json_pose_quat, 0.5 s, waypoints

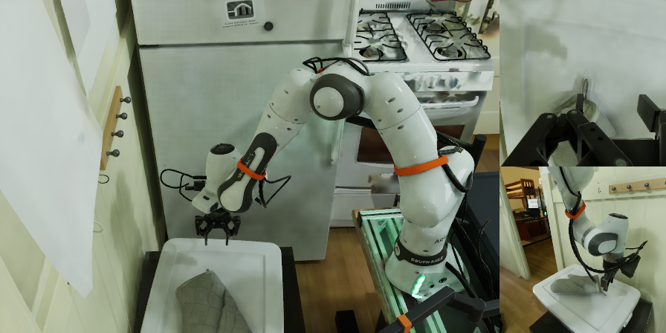R 536 -219 251, 10 15 -98, -100 -1 -10, 62. Camera 508 821 1460, -6 -76 -65, -100 8 0
{"arm": {"position": [0.536, -0.219, 0.251], "rotation": [0.087, -0.709, 0.699, 0.018], "gripper": 0.062}}

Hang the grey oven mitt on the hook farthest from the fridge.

{"arm": {"position": [0.559, -0.197, 0.216], "rotation": [0.142, -0.683, 0.716, 0.027]}}
